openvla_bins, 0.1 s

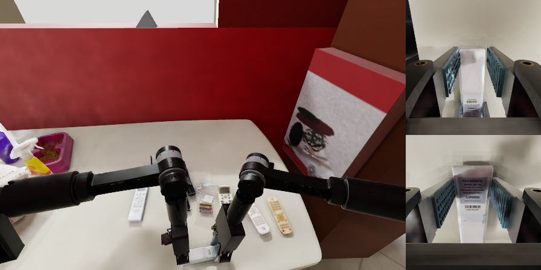R 45 387 647, -19 78 60, 17 62 -76, 39. L -65 371 613, -2 77 63, -17 -63 76, 31. Base. Camera 730, 0 -77 -64

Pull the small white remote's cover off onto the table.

128 128 128 128 128 128 0 128 129 131 129 128 128 101 128 128 128
